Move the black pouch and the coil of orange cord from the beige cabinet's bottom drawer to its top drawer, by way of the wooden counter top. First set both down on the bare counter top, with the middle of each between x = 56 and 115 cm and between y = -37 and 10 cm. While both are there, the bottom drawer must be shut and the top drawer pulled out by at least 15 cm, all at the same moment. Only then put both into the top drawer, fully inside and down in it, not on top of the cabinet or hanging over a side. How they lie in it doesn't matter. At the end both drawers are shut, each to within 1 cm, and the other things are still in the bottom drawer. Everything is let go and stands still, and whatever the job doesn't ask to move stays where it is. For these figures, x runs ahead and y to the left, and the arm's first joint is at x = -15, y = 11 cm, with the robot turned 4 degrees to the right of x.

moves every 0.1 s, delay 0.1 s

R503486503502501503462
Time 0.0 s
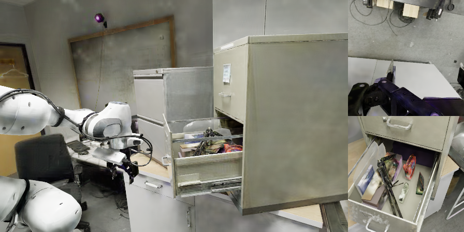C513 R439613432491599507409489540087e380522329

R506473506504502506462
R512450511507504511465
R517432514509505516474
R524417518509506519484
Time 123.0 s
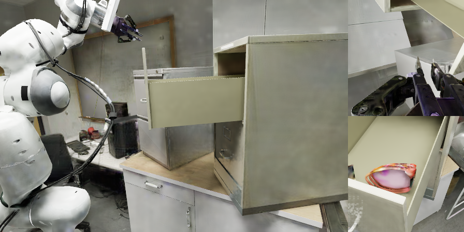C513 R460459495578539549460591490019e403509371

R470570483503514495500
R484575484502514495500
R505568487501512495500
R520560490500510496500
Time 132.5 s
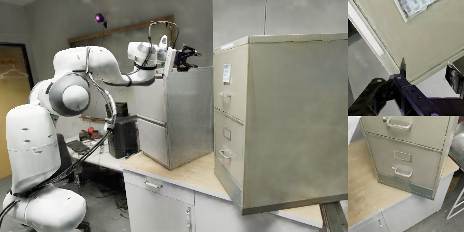C513 R534488501596517524473584547060e415513389

hold
hold
hold
hold
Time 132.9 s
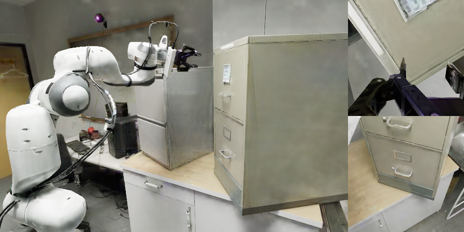C513 R534488501596517524473584547060e415513389

done
